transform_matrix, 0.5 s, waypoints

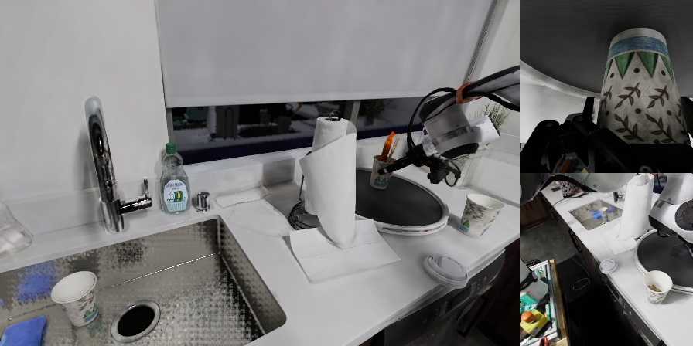R 779 -235 92, 69 24 -68, -33 94 -1, 80. Camera 140 560 468, 83 -36 -42, -37 -93 5
matrix: -0.637 -0.335 0.694 0.779 -0.235 0.942 0.238 -0.235 -0.734 -0.011 -0.679 0.092; gripper: 0.080

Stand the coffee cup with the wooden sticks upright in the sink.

matrix: -0.642 -0.342 0.686 0.773 -0.239 0.940 0.246 -0.233 -0.729 -0.006 -0.685 0.144; gripper: 0.079
